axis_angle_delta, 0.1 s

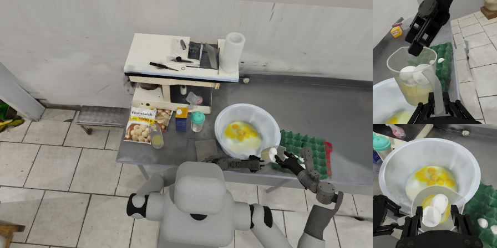R 315 -413 309, 78 37 -50, 42 -91 0, 48. L 291 -340 234, 21 -94 -27, -94 -11 -33, 15. Camera -94 43 1288, 48 3 -88, 9 -100 1

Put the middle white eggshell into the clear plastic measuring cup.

right position: -1.9 -2.0 3.2; rotation: -0.68 -0.40 -0.62 0.3; gripper: 4.8
left position: 0.0 1.2 0.2; rotation: -0.45 0.87 0.22 2.0; gripper: 0.0
